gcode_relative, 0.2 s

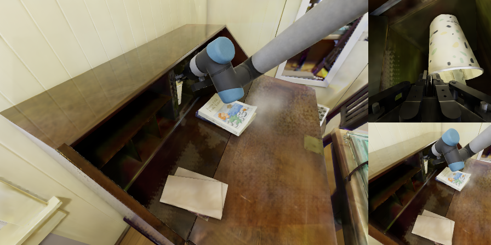R 787 -105 116, 74 -27 -61, 41 91 9, 6. Camera 423 419 444, 42 -59 -69, -85 -52 -7

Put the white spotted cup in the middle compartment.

G91 G1 X0.0 Y0.0 Z0.0 A0.0 B0.0 C0.0 S20.6
